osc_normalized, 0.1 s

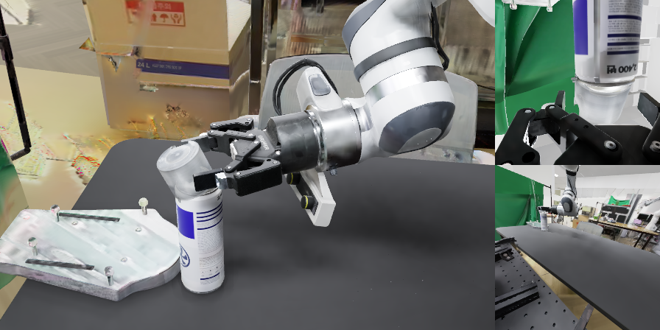R 481 436 194, -44 89 -9, -90 -44 6, 84. Camera -153 218 617, 82 18 -54, 22 -98 0

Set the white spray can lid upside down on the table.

[0.000, 0.000, 0.000, 0.000, 0.000, 0.000, -1.00]
